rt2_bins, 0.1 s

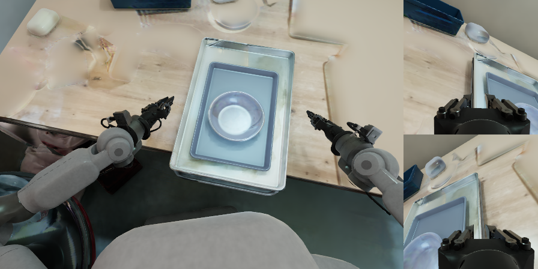R 460 -468 146, 82 5 -58, -28 -83 -48, 24. L 582 10 152, 75 -51 -43, -30 -83 46, 26. Camera 101 -40 926, 39 -5 -92, -13 -99 0

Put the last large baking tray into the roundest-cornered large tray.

0 128 129 128 128 127 129 185 128 128 128 128 128 128 182
